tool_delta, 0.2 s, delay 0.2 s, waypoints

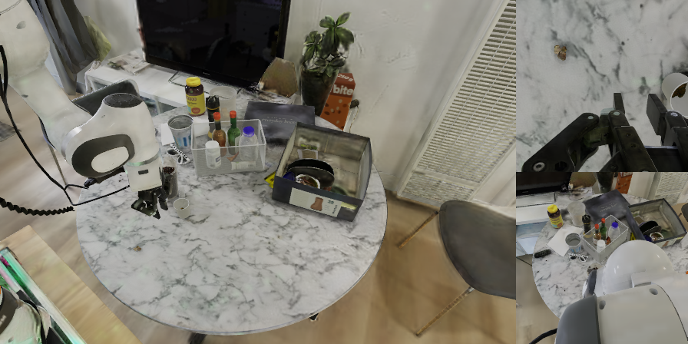R -256 640 493, -1 100 -1, 43 1 90, 29. Camera 735, 2 70 71, 100 -3 0

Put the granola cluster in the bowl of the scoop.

R510426512497499495499
